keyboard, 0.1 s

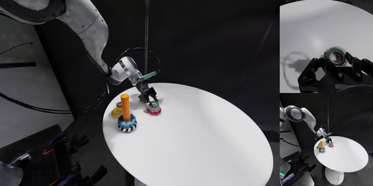R 88 366 526, 57 70 -42, -59 0 -80, 64. Camera 428, -1 48 88, 100 2 0

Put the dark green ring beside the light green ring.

> x12
